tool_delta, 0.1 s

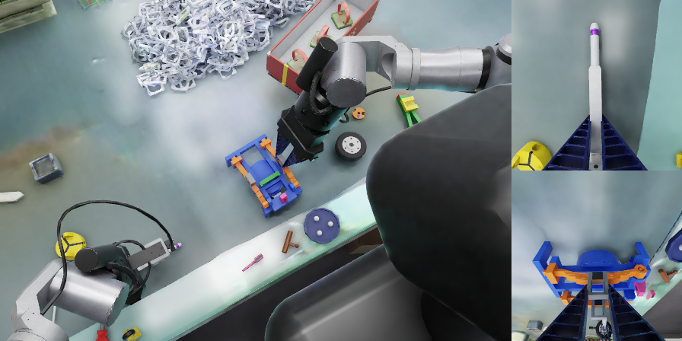R 61 833 341, -30 94 -18, 55 1 -84, 26. L -268 892 102, 3 97 24, 49 20 -85, 14. Camera 918, 0 94 35, 100 0 0

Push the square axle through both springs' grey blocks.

R500500500500500500474 L509494472500500500486
